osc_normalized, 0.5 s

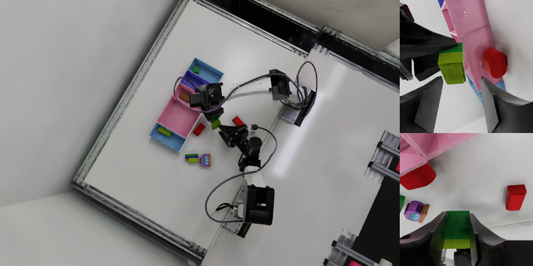R 325 -19 106, -3 10 -99, -52 -85 -7, 31. L 260 12 111, 82 -43 -38, -26 31 -91, 53. Camera 276 203 1336, 6 -10 -99, -88 -48 0

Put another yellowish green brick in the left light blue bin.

[-0.001, -0.009, -0.018, -0.005, 0.012, 0.000, 0.57, 0.000, -0.004, 0.005, -0.005, 0.010, -0.001, -0.18]
